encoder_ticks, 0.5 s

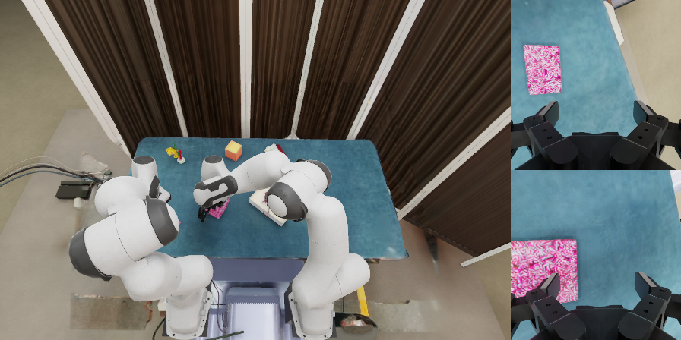R joints 22 32 26 -117 7 140 110, 348 201 47, -29 13 -95, -85 41 32, 85. L joints 12 -11 14 -157 23 131 77, 280 435 127, -30 13 -95, -86 39 32, 85. Camera -199 12 1251, 55 -2 -83, 1 -100 3
2298,2408,2340,711,2128,3636,3304,85,2187,1921,2207,263,2313,3541,2930,85

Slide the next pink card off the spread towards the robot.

2314,2449,2331,703,2126,3691,3315,85,2187,1921,2207,263,2313,3543,2930,85
